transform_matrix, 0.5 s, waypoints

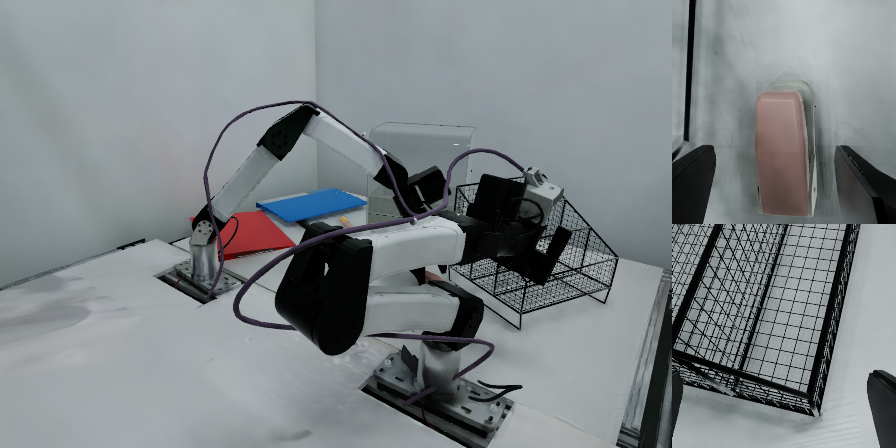R 242 -343 161, 95 -14 -29, -20 -97 -17, 90. L 290 -145 41, -7 -60 -80, -93 32 -16, 57. Camera -548 -538 516, 72 58 -37, 63 -78 0
right matrix: 0.259 -0.198 0.945 0.242 -0.216 -0.966 -0.143 -0.343 0.941 -0.167 -0.293 0.161; gripper: 0.090
left matrix: -0.351 -0.934 -0.069 0.290 -0.732 0.319 -0.601 -0.145 0.584 -0.161 -0.796 0.041; gripper: 0.057

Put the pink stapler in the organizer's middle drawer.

right matrix: 0.258 -0.198 0.946 0.242 -0.216 -0.966 -0.143 -0.343 0.942 -0.167 -0.292 0.161
left matrix: -0.326 -0.944 -0.046 0.291 -0.757 0.290 -0.585 -0.139 0.566 -0.156 -0.810 0.012; gripper: 0.056
